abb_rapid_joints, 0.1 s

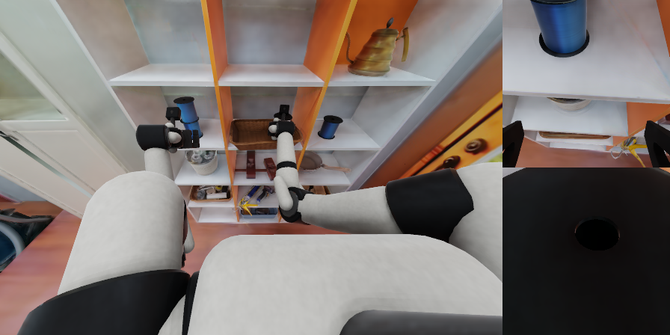R joints -10 -34 4 -90 -27 47 9, 725 -97 -248, 85 -16 -51, -19 -98 1, 78. L joints -1 15 24 -139 10 85 -16, 560 330 -196, 81 4 -58, 6 -100 1, 89. Torso joints 638. Base. Camera 62 62 148, 70 0 -72, 0 -100 0
T_ROB_R: MoveAbsJ [-10.4,-33.9,4.0,-89.7,-26.6,47.2,9.1], vmax, fine, tool0;
T_ROB_R: g_MoveTo 78.1;
T_ROB_L: MoveAbsJ [-0.9,15.4,24.0,-139.3,9.8,85.1,-16.3], vmax, fine, tool0;
T_ROB_L: g_MoveTo 88.9;
Set_torso [638.4];
Set_base [0.0,0.0,0.0];

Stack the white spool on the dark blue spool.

T_ROB_R: MoveAbsJ [-10.6,-34.0,1.9,-94.5,-26.7,52.9,8.4], vmax, fine, tool0;
T_ROB_R: g_MoveTo 59.7;
T_ROB_L: g_MoveTo 89.7;
